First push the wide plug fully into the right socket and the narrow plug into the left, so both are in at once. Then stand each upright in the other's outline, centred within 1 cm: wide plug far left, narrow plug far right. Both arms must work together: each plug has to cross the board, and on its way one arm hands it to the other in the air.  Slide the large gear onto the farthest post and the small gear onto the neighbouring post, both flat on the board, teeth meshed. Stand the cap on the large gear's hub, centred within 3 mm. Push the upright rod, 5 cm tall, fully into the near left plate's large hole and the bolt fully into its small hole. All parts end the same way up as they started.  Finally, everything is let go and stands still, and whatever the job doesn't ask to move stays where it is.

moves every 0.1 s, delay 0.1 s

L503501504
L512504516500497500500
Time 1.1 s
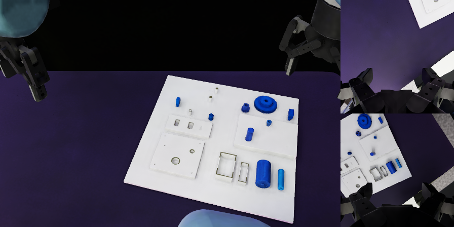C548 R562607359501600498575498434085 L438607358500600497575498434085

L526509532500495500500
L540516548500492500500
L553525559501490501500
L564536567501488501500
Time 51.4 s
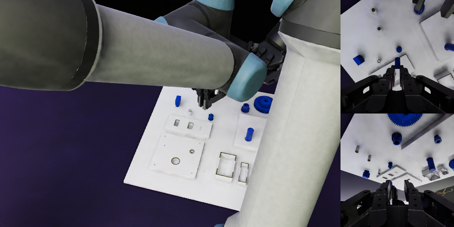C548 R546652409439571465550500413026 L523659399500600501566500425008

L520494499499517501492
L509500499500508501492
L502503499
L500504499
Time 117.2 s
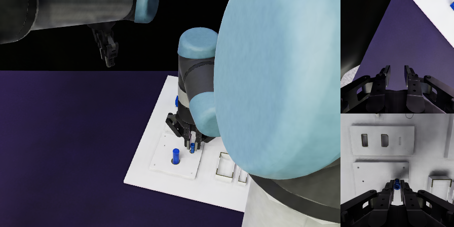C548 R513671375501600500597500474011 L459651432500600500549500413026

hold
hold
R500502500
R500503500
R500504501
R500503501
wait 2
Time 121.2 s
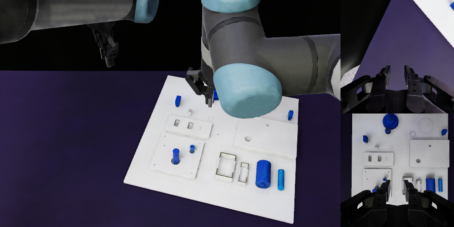C548 R525632374506597524597500474025 L459651432500600500549500413026

hold
hold
hold
hold
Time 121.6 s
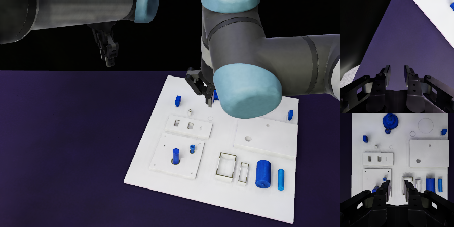C548 R525632373507597524597500474025 L459651432500600500549500413026

done
